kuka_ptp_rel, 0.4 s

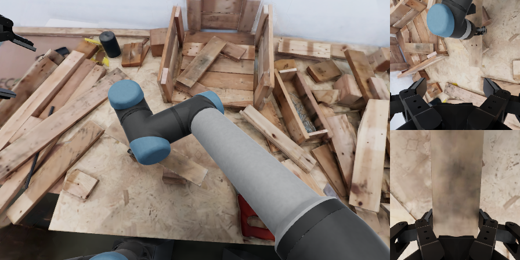R joints -143 -70 99 -115 -88 148, 369 230 138, -7 -1 -100, -93 35 6, 61. L joints -162 -111 91 -87 -112 128, 348 387 521, 38 -27 -89, -83 34 -45, 85. Camera 142 37 817, 42 7 -90, 16 -99 0

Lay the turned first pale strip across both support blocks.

R: PTP_REL {A1 -0.12, A2 0.73, A3 0.55, A4 -1.10, A5 0.25, A6 -0.14}
R: GRIP(20.7)
L: GRIP(84.5)
